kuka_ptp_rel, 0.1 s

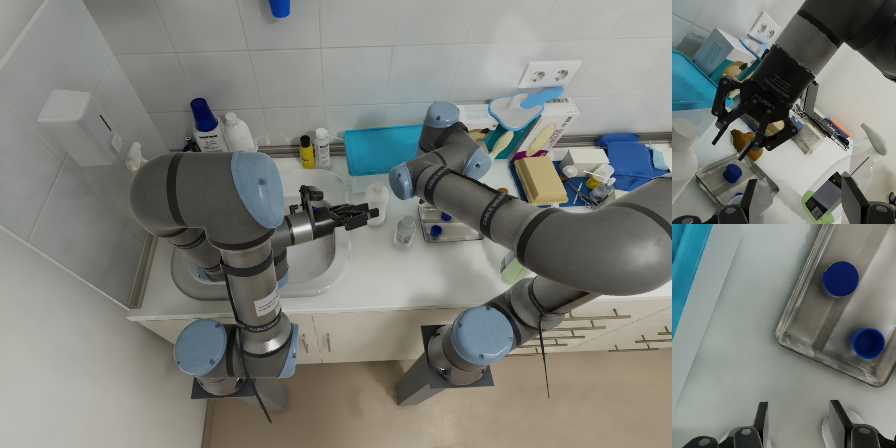R joints -65 -88 -122 -60 90 88, 437 -250 126, -1 0 -100, -90 -44 1, 45. L joints -92 -111 -151 62 22 -20, 320 -89 233, 32 -94 -13, -71 -32 62, 60. Camera -195 12 1015, 52 -1 -85, -4 -100 -1

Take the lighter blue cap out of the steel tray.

R: PTP_REL {A1 -0.24, A2 0.51, A3 -0.95, A4 0.65, A5 -0.12, A6 -1.20}
R: GRIP(45.2)
L: PTP_REL {A1 0.09, A2 -1.14, A3 0.31, A4 2.67, A5 -0.06, A6 -2.28}
L: GRIP(55.2)
